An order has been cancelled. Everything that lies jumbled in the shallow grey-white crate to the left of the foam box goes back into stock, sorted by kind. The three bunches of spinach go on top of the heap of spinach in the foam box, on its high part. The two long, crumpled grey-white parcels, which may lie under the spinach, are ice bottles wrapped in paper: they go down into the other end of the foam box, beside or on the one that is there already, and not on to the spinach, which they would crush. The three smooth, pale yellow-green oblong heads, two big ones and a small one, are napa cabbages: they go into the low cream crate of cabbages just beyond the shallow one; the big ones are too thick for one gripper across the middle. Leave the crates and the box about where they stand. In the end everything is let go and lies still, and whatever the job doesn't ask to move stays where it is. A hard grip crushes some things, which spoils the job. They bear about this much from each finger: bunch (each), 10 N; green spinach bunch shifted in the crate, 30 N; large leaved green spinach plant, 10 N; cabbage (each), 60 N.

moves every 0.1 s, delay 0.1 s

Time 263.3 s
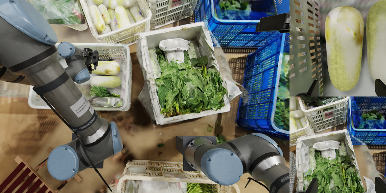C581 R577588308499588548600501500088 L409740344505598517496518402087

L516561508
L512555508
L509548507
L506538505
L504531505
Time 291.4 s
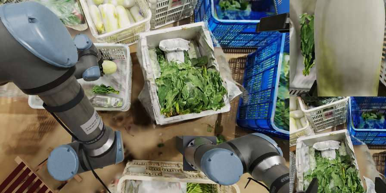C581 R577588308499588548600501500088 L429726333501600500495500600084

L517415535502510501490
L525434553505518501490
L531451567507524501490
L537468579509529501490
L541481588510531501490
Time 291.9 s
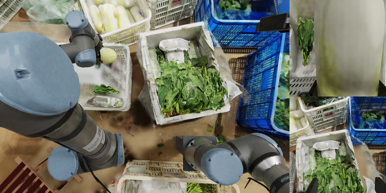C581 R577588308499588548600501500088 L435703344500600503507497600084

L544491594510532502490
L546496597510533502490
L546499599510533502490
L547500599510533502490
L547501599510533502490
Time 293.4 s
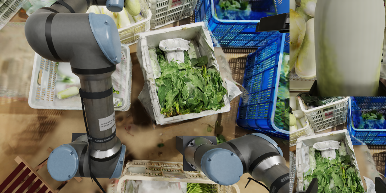C581 R577588308499588548600501500088 L475703429514595529587475542084

L515591531502507500490
L509594518501503500490
L505593510
L502579504
L501566502
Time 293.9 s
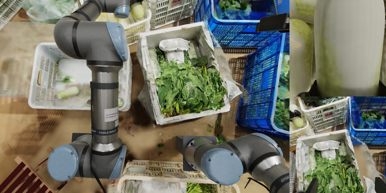C581 R577588308499588548600501500088 L479728438516594530591474534084

L501551501
L500540501
L500533500
L500529500
L500521500
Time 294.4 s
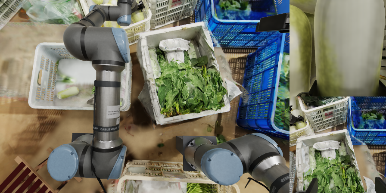C581 R577588308499588548600501500088 L479743438516594530591474534084

L500515501
L500509501
L500505501
L500503501
L500502500
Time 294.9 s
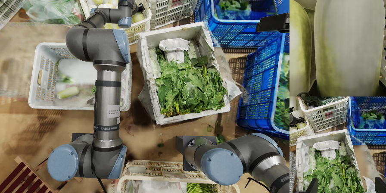C581 R577588308499588548600501500088 L479747438516594530591474534084

hold
hold
hold
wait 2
L500500500500500500514
hold
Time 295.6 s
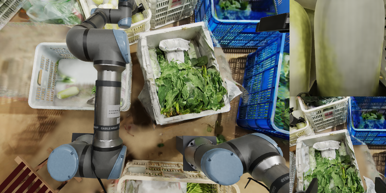C581 R577588308499588548600501500088 L479748438516594530591474534084

hold
hold
hold
hold
hold
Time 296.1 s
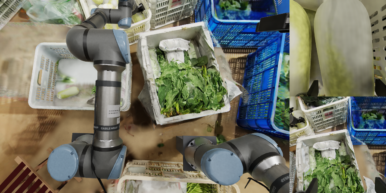C581 R577588308499588548600501500088 L479748438516594530591474533087

hold
hold
hold
L496473491
L491446483
L486421474
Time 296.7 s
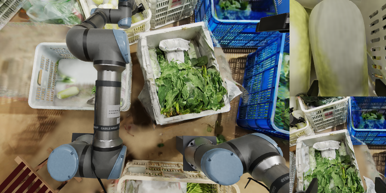C581 R577588308499588548600501500088 L479747437516594530591474534087

L482403469
L474400460
L467401452
L455413442500509502500
L445426433500517504500
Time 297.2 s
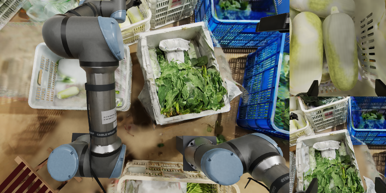C581 R577588308499588548600501500088 L473720428516594529591474533087

L435445425499524505500
L428462420499529506500
L423476417498531507500
L420485415498531507500
L418490415498531507500
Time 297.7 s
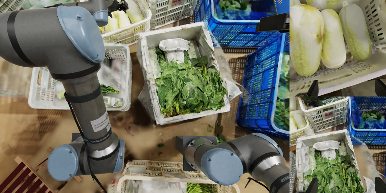C581 R577588308499588548600501500088 L454705406517595524597480511087

L418493414498531507500
L418495414498531507500
L418495414498532507500
L418496414498532507500
L417496414498532507500
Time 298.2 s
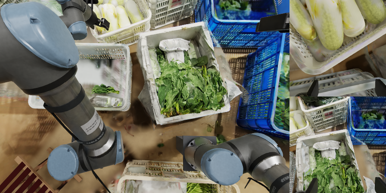C581 R577588308499588548600501500088 L429703381517597517597487479087

L417496414498532507500
L417496414498531507500
L417496414498531507500
L418496414498531507500
L418496414498531507500
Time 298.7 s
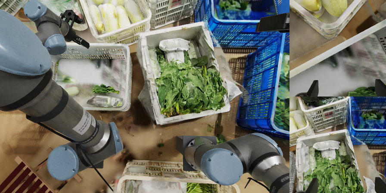C581 R577588308499588548600501500088 L404702356514599509586493449087

L418496414498532507500
L417496414498532508500
L417496414498532508500
L417498414498532508500
L417500414498532508500
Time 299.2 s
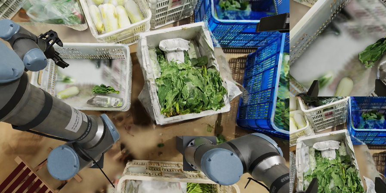C581 R577588308499588548600501500088 L379701331508600504564497424087

L421515417498533508500
L424530421498533508500
L438555435498525506500
L452577448499517504500
L469595465499510502500
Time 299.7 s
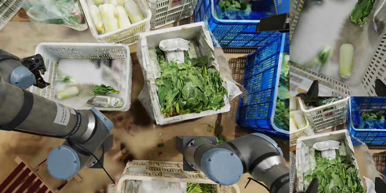C581 R577588308499588548600501500088 L356707308501600501537500407087

L482606478499505501500
L491612487
L497616493
L498588496
L500561497
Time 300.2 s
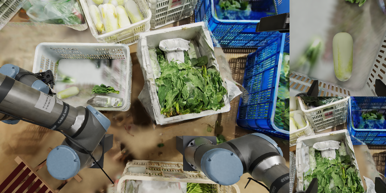C581 R577588308499588548600501500088 L350738301500600500531500405087

L500535498
L500518499
L499508499
L499504499
hold
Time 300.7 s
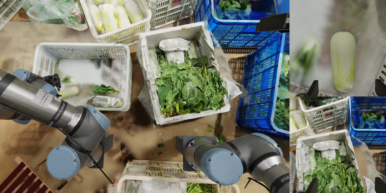C581 R577588308499588548600501500088 L350749301500600500530500405087

hold
hold
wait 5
L502520501500498500491
L503542501500497500491
L504556501500497500491
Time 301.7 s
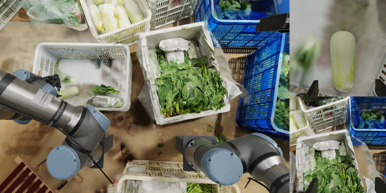C581 R577588308499588548600501500088 L350751300500600500531500405087

L504563501
L504557501
L503549500
L503541500
L502535500
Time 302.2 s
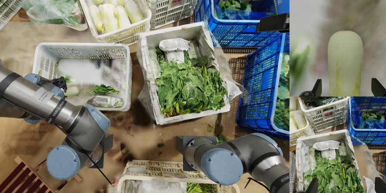C581 R577588308499588548600501500088 L350767301500600500533500406078

L502532500
L502530500
L501523500
L501516500
L501510500
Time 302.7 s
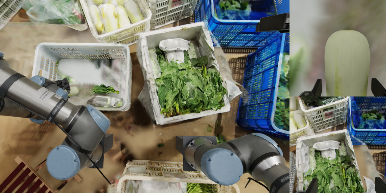C581 R577588308499588548600501500088 L350775301500600500533500406078

L501506500
L501503500
L501502500
hold
hold
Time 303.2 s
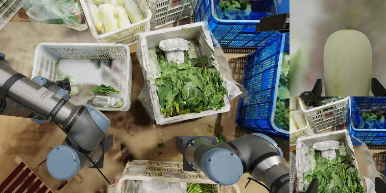C581 R577588308499588548600501500088 L350777301500600500533500406078

hold
hold
L500498500500500500461
L500497500500500500461
L500496500500500500461
L500494500
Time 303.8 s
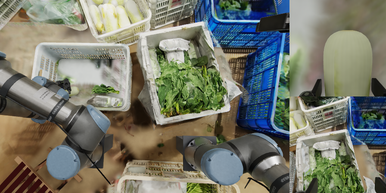C581 R577588308499588548600501500088 L351777301500600500533500406071

L500495500500500500476
L500496500500500500477
L500497500500500500477
L500498500500500500477
hold
